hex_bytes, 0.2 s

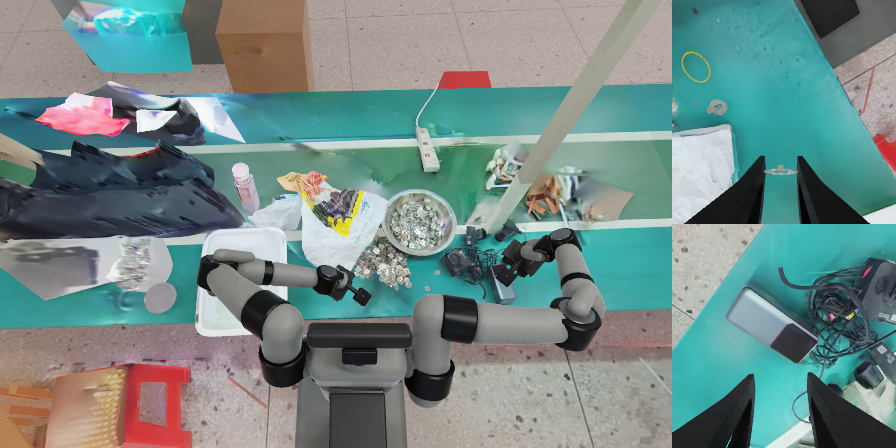R 519 1150 464, 0 100 0, -70 1 72, 33. L -14 1252 430, 1 100 1, -55 1 -83, 20. Camera 1352, -2 88 48, 100 2 0

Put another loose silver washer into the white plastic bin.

800800800800800800A055788D671A801815856FFF
